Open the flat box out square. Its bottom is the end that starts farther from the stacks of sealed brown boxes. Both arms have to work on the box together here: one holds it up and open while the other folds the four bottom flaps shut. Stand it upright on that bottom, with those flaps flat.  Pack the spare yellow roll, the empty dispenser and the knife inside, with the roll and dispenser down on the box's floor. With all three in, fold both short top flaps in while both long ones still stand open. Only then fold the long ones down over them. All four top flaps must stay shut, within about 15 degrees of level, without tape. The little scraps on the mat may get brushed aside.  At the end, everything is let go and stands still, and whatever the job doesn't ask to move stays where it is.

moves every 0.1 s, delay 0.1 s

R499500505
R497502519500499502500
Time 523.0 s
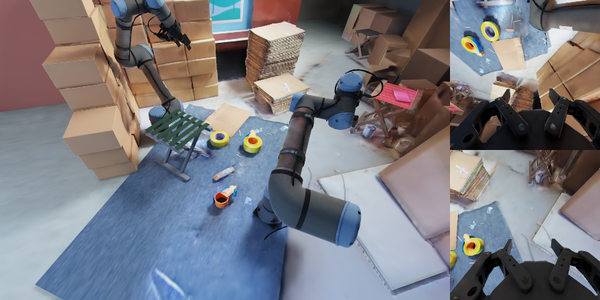C546 R633657447533587536575499434088 L437618581532587537422502563088

R493505540501498504500
R487508562501496506500
R478513581501496508500
R467519597500495509500
R455527609499495511500
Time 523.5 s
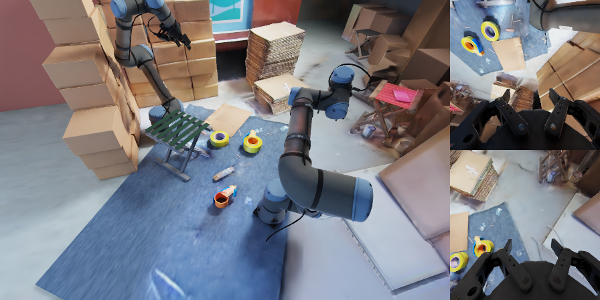C546 R626661475522590538578507438088 L437618581532587537422502563088

R440536616498494511500
R425547619497494512500
R408558618497493512500
R437540574498496508500
R428546569497496508500
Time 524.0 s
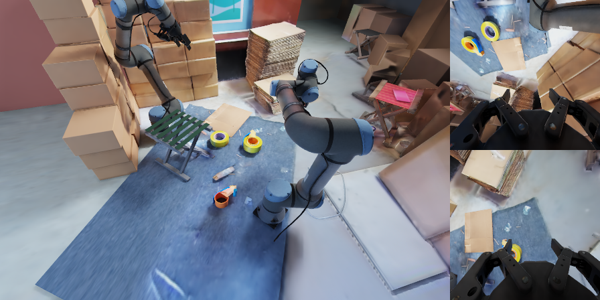C546 R593682525502594535581519445088 L437618581532587537422502563088

R412557569495496509500
R420551561495496508500
R417555550495496507500
R405564546495496507500
R415558540495496506500
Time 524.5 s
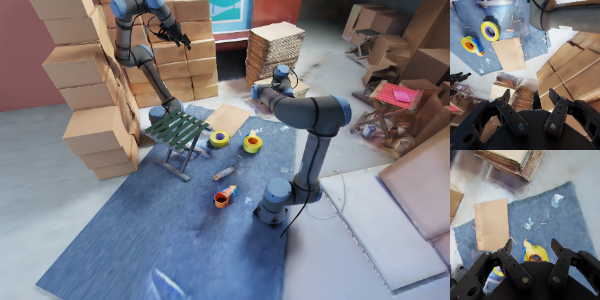C546 R563702547491595529582524448088 L437618581532587537422502563088

R418558527495497505500
R412564521494497505500
R385586521492496506500
R401577510493497505500
R419564502494497504500
